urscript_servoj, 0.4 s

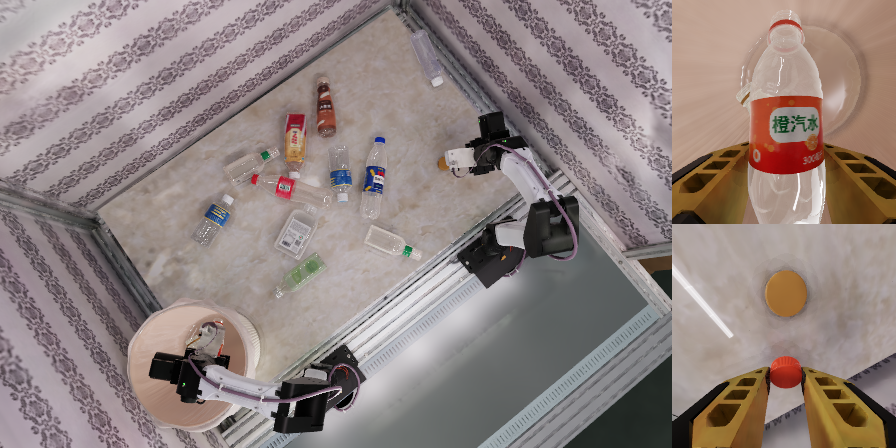R joints -26 78 43 -42 -3 -89, 230 -409 46, 21 -5 -98, 87 -44 22, 29. L joints 42 89 69 -62 1 91, 222 506 115, 11 9 -99, -74 -66 -14, 54. Camera 148 148 1368, 12 -9 -99, -61 -80 0
servoj([-0.4491, 1.3651, 0.7466, -0.7300, -0.0508, -1.5620]) # right
rq_move(176) # right
servoj([0.7244, 1.5509, 1.2018, -1.0796, 0.0152, 1.5893]) # left
rq_move(106) # left

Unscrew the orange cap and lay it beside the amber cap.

servoj([-0.4435, 1.4078, 0.6847, -0.6528, -0.0030, -1.5660]) # right
rq_move(255) # right
servoj([0.7035, 1.5963, 1.1444, -1.0199, -0.0299, 1.5825]) # left
rq_move(217) # left
